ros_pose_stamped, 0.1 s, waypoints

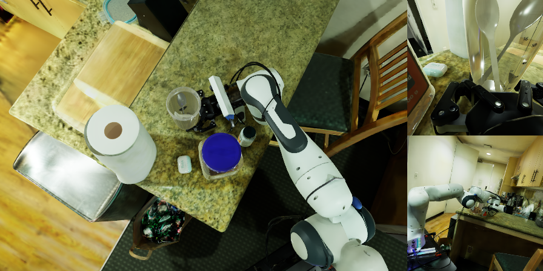R 825 107 32, 16 94 -32, 99 -16 0, 76. Camera 520 203 997, 22 -13 -97, -49 -87 0
pose: {position: {x: 0.8254, y: 0.1075, z: 0.0316}, orientation: {x: -0.619, y: -0.524, z: -0.446, w: 0.378}}
gripper: {position: 0.0763}

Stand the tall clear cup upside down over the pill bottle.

pose: {position: {x: 0.8250, y: 0.1071, z: 0.0316}, orientation: {x: -0.620, y: -0.520, z: -0.450, w: 0.376}}
gripper: {position: 0.0366}
